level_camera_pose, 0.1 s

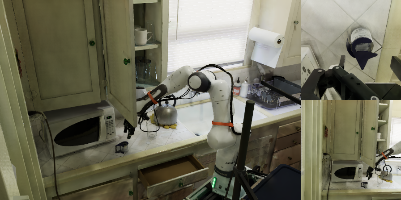R -157 1021 1576, -25 96 -10, 37 1 -93, 76. Camera 1142, 0 43 90, 100 0 0
R461755644475596490537501407076

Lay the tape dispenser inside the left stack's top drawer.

R460756645474596489537500407075
